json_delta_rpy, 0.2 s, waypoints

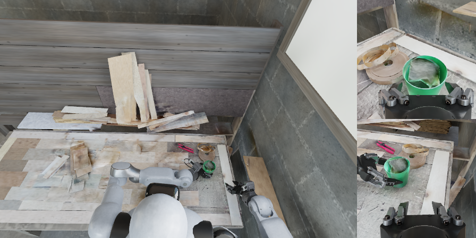R 372 -358 109, 66 24 -71, 33 -94 0, 51. L 486 -237 46, 55 -57 -61, -72 -70 1, 89. Camera -107 -40 1199, 67 3 -74, 8 -100 3

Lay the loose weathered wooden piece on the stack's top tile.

{"right": {"position": {"x": 0.3, "y": -0.1, "z": 0.2}}, "left": {"position": {"x": -15.9, "y": 15.6, "z": 17.3}, "rotation": {"roll": 0.1, "pitch": 0.1, "yaw": 0.0}, "grip": 1.00}}
